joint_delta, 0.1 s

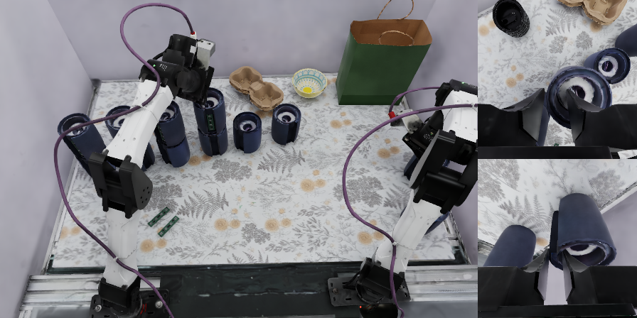R joints -31 118 104 -78 -3 -70, 306 -520 106, -2 6 -100, 63 -78 -6, 18. L joints -22 128 136 -57 1 4, 510 102 221, 62 -26 -74, -42 -91 -3, 34. Camera -178 11 952, 54 -1 -84, -6 -100 -3

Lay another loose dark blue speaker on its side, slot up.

R502495569432502504482 L501488505487498503501
